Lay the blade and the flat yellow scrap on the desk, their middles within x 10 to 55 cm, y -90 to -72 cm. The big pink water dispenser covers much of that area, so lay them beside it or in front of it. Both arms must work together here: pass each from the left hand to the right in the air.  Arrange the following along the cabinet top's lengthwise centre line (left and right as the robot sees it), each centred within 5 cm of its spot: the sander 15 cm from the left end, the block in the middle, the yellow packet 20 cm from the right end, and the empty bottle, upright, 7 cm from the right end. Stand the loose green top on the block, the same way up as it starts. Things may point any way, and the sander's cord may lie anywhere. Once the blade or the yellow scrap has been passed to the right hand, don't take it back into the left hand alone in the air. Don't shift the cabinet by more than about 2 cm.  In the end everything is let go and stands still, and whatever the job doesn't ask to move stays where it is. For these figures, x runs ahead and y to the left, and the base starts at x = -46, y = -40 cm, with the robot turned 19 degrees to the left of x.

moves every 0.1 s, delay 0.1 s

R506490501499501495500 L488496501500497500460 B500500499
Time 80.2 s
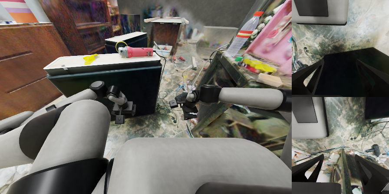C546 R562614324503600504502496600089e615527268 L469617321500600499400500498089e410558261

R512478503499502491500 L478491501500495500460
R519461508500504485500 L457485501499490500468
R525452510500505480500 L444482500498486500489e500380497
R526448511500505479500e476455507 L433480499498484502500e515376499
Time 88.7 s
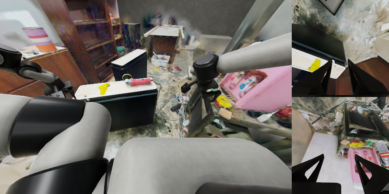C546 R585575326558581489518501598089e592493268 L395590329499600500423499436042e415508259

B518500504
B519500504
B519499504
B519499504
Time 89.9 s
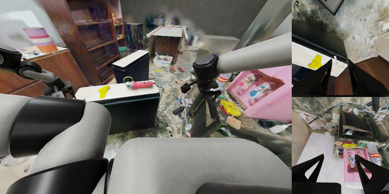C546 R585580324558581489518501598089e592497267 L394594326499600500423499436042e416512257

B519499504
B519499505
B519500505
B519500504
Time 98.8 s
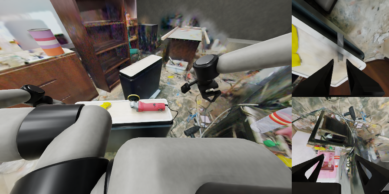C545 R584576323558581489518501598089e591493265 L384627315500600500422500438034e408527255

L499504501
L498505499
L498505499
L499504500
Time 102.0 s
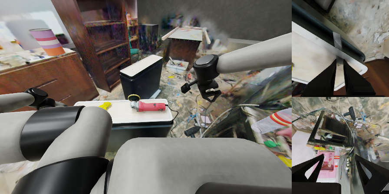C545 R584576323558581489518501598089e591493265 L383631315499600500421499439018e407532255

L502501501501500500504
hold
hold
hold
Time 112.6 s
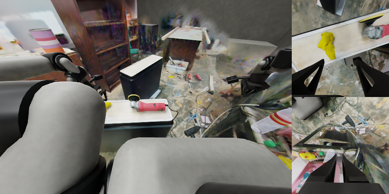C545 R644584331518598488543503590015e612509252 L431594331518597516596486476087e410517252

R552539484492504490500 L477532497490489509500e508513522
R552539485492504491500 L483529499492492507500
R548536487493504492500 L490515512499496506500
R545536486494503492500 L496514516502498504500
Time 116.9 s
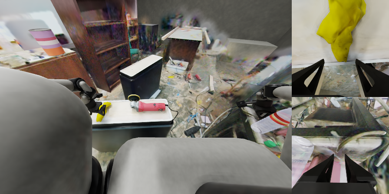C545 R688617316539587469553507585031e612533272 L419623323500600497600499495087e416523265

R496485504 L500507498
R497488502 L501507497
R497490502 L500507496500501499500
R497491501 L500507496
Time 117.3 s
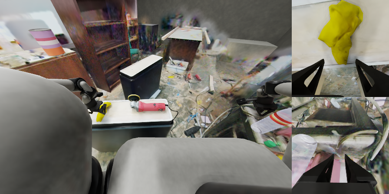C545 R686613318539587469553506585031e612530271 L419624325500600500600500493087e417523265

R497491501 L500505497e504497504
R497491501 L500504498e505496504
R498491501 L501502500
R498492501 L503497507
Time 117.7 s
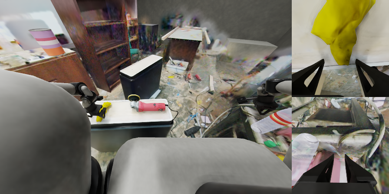C545 R685610319539587469553506585031e612528270 L418628322500600498600499492087e417523266

R498493501 L501500502
R498493501 L501502501
R497493501 L501502501
R498494500 L501501501
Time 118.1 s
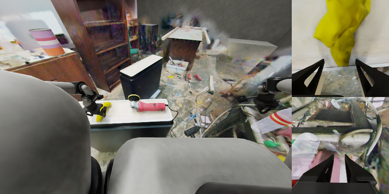C545 R685608319539587469553506585031e612528270 L419628323500600499600499492087e418523267

R499496499 L501502501
R500498499 L501503501e505497505
R500498498 L501505500e505497506
R500498499 L502505499
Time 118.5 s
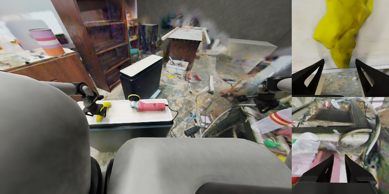C545 R684607320539587470553506585031e612527270 L418629323500600500600500493087e418523267

L502500506
L502502502
L501502501
hold
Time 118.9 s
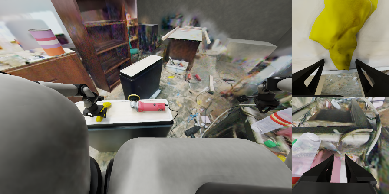C545 R684607319539587469553506584031e612527270 L418631323500600499600500492087e419523269

hold
L501499501500500500494
L501499501500500500494
L501499501500500500489
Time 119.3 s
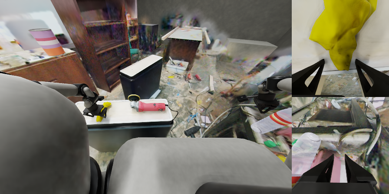C545 R684607319539587469553506584031e612527270 L419631323500600499600500492085e419523269

L500499500500500500489
L500499500500500500489
L500499500500500500489
L500499499500500500489
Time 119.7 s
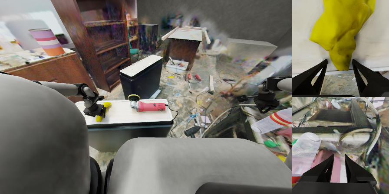C545 R684607319539587469554506584031e612527270 L419631324500600500600499492066e419523269

L500500499500500500489
L499500499500500500489
L500500499500500500494
L500499500500500500494
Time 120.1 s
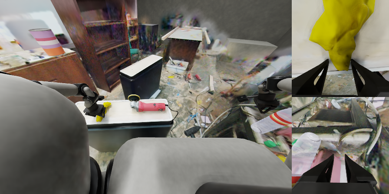C545 R684607319539587469554506584031e612527270 L419631324501600500600499492061e419523269

L500499500500500500494
L500500500500500500505
L500499500
hold
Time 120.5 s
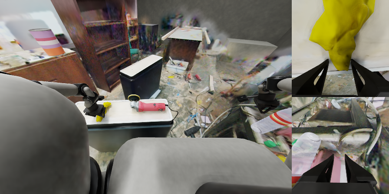C545 R684607319539587469554506584031e612526269 L419631324501600500600499492061e419523269

R491492504502499501540 L500488500
R481484507503498503540 L500476500
R464470514505496505540 L504464500501501498500
R455460518506495506526 L508457502503503497500
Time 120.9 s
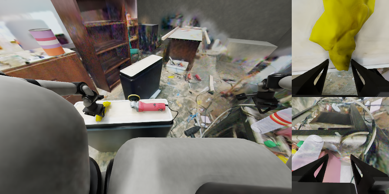C545 R678604322536589472552506585069e612523266 L419627324501600500600499492061e419521267

R449455520508494508515 L519458503506506493500
R449455518509494509505 L525460503508509491500
R447460511508493512500 L532461504511512488500
R445464508508493514500 L537462504513514486500
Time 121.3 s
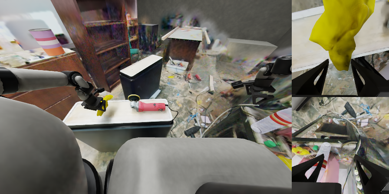C545 R657587330526595485545502589088e612512256 L429611325513599507598488481061e418513258

R442468504509492518500 L540463505514514485500
R439470502510490520500 L540464504514514485500
R439470500510490522500 L541464504514515484500
R438470501510490522500 L541464503514515484500
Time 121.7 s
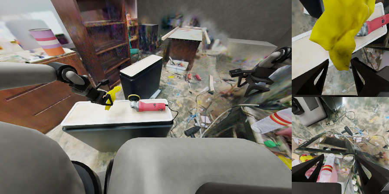C545 R632575332500600499534501594088e612505245 L446597327538590521587473458061e418508248

R438470502511491522500 L541465503514515485500
R437470502511490523500 L541465503513515485500
R438470502511490523500 L542465503513515485500
R438470503511491522500 L542465503514515485500
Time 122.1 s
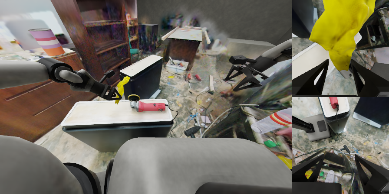C545 R607563332466594510522498597088e611503238 L463584329562574526568465436061e418506241

R436470502511491522500 L543464503514516485500
R436470502512490522500 L542464504514516485500
R437471502512490523500 L545467504514516484500
R437473501510491523500 L550472502513516484500
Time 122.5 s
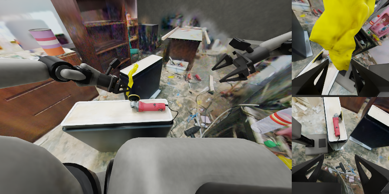C545 R581550333436575517512487599088e611503234 L480569332581553525546469416061e418506242

R437474500510491523500 L555478501512516485500
R436474500510491522500 L557479502513517485500
R439479500508492519500 L561483502512517484500e497523544
R443481500507492517500 L562487502512517484500e500530550
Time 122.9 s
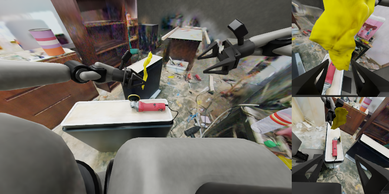C545 R557538334415549518506476597088e611503236 L501559334595530514520480404061e418510252

R451487500505494512500 L550495500508513488500
R457492500502496508500 L537499500505509492500
R462494499501498505500 L516497505504503496500
R466496499 L505499503
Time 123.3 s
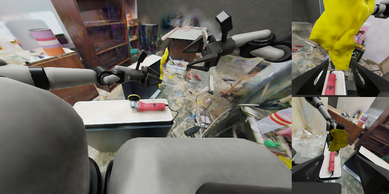C545 R539532334407535514504470595088e611504242 L519556333599513498500489401061e418519267

R479498499 L501499502
R491499499 L500499503
L500499502
L500499502
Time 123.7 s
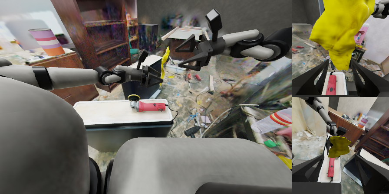C545 R532532334407534513503470595088e611504244 L520556333599513498500490401061e419519268

L500499502
hold
hold
hold
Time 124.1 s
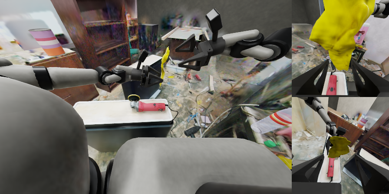C545 R532532334407533514503470595088e611504245 L520556334599513499500490400061e419519268

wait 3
R491500500
R481500500498500499500
R475499498
R477496499
R486497500
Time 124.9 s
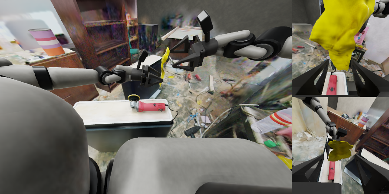C545 R525533334407535514504472596088e610504247 L520556334599513499500490400061e419519268

R489497500
R489496500
R488495499
R492495500
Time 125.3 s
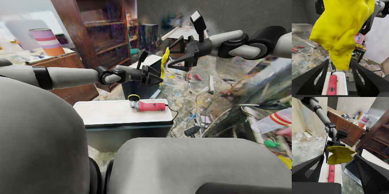C545 R521533334407535514504473596088e610504249 L520556334599513499500490400061e419519268

R493495500
R493496500
R492495500
R492495500
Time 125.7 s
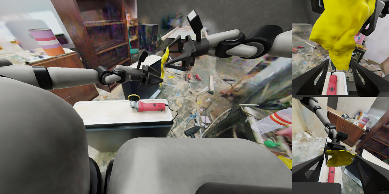C545 R519532334407535513504473596088e609504251 L520556334599513499500490400061e419519268

R492495499
R495496499
R497496500
R498496500500499500494
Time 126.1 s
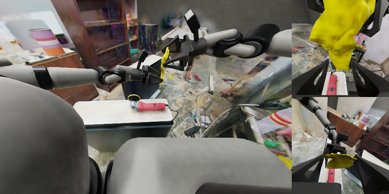C545 R517532334407535514504472596088e609503251 L520556334599513499500490400061e419519268

R499496500500499500494
R499496500500499500489
R498497499500500500489
R499498499500499500489
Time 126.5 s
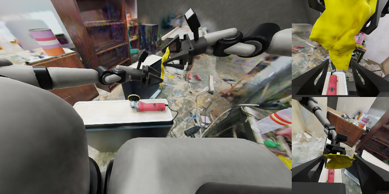C545 R517531335407535514504472596079e609503252 L520556334599513499500490400061e419519268

R498498498500499500489
R499498499500499500494
R499499499500499500494
R499499499500499500494
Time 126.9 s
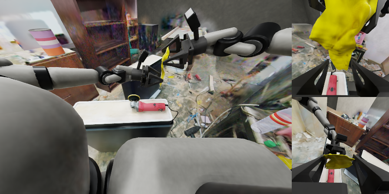C545 R517531335407535514504472596077e609503252 L520556334599513499500490400060e419519268

R499499499500500500504
hold
R499499499
R499498499
R499499499
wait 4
L500499500500500500530
L500499500500500500530
R502499502 L500499500500500500519
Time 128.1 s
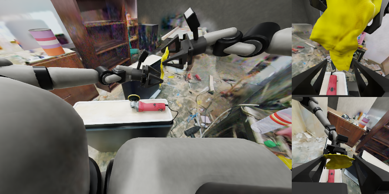C545 R516531333407534513503472596077e609503252 L520556334599513499500490400078e419519268

R505500506
R505500505
R503500503
R502500501
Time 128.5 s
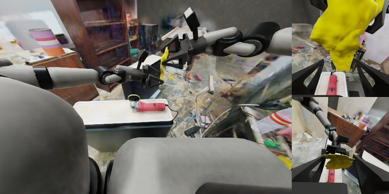C545 R516531333407534513503472596077e609503252 L520556334599513499500490400088e419519268

R502499501
hold
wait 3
R512501500 L488497500
R525503500 L476496500500500502500
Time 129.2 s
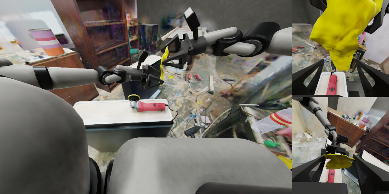C545 R516531334407535513503472596077e609503251 L520556334599513499500490400088e419519267

R539506501499501497500 L460493499500500506500
R546511501498502494500 L453491500500500509500
R551514501496503489500 L451490500501501514500
R555516500495505485500 L452494500501501518500
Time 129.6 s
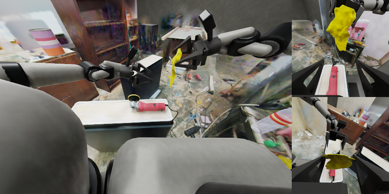C545 R531533334409540514503474597077e610503245 L505554334598522499501490400088e417514259

R559519500493507480500 L463501500502502523500
R561518500493507477500 L472508501502502525500
R562519501492507476500 L489518500501502526500
R562518500492507475500 L501526500500502526500
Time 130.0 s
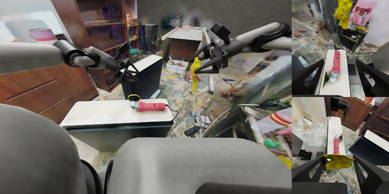C545 R555543334425565515506484598077e610502238 L490557335585552499503493400088e418508254

R562518500492507475500 L511532502501503525500
R562518500492507475500 L515536501501503525500e507503527
R562518501492508475500 L517538500500503526500e510505532
R560518500492507475500 L518536501501504525500
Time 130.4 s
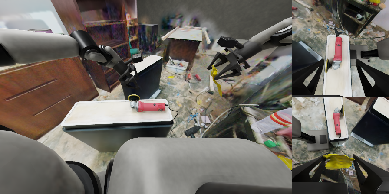C545 R581551334454588513512492599077e610501237 L491570337560580500504496400088e421507261

R558518500492506476500 L516539500500503525500
R559519500491507476500 L517538500500503525500
R560522500490508476500 L517533503502504525500
R559523499490507476500 L515534503501503524500
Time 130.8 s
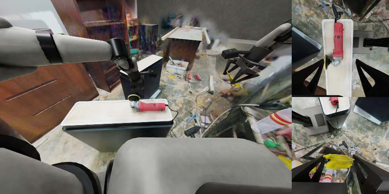C545 R607558334489599506521497598077e609501240 L497586338529596498503497400088e429509276

R558525498491506478500 L513535501500502519500
R558526498492506479500 L511534501501503515500
R558530497494507482500 L507532500501502510500
R556534496495506485500 L504532498500501506500
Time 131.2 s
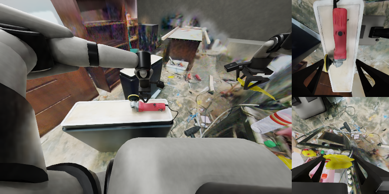C545 R628566334517599496529499596077e610503246 L500597339505600500501500400088e441512288

R555537495497505487500 L501520498e503516509
R555538494498504489500 L500508498e499509504
R554539494498503490500 L501501498
R555539495498503489500 L500500497
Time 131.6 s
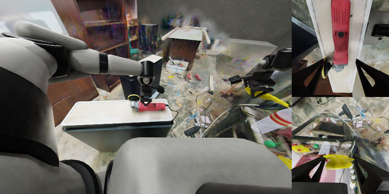C545 R654582331535593489538497592077e611509253 L501606340500600501501501400088e443518292

R553539496498503490500 L500499497
R551539497498503490500 L500499497
R547539496498502491500 L501500498
R542539495498501493500 L500500499
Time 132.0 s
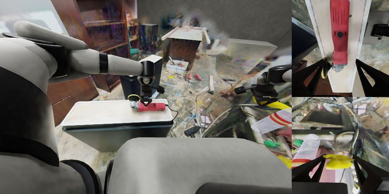C545 R675594329546587485543492590077e612516261 L501606340500600500501500400088e443518292

R535536494498501495500
R530534492498500497500
R522531493e501528513
R517529492
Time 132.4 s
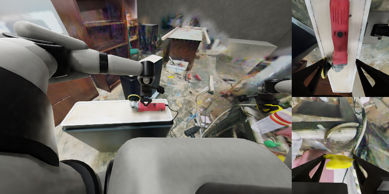C545 R693608325553583482545490589077e612529271 L500606340500600500501500400088e443518292

R513526492
R511523492
R504518499
R499516502
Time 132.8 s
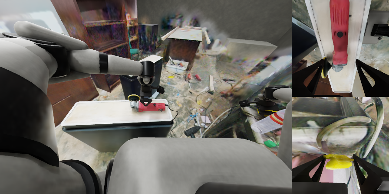C545 R699617322553583482545490589077e612537274 L500606340500600500501500400088e443518292

R498511503
R498505502
R499500502
R499500503
